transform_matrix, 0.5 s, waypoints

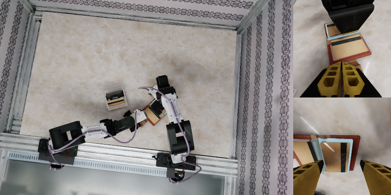R 286 -211 23, -3 0 -100, 78 -62 -2, 83. L 209 -104 12, 44 -62 -65, -82 -57 -1, 0. Camera 55 -150 1451, 18 2 -98, 11 -99 0
right matrix: 0.620 0.784 -0.032 0.286 0.785 -0.620 -0.001 -0.211 -0.020 -0.025 -0.999 0.023; gripper: 0.083
left matrix: 0.367 -0.818 0.442 0.209 -0.533 -0.575 -0.621 -0.104 0.762 -0.008 -0.648 0.012; gripper: 0.000

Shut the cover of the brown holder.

right matrix: 0.617 0.787 -0.028 0.288 0.787 -0.616 0.024 -0.207 0.002 -0.037 -0.999 0.026; gripper: 0.082
left matrix: 0.372 -0.818 0.438 0.207 -0.537 -0.575 -0.617 -0.101 0.757 -0.006 -0.653 0.014
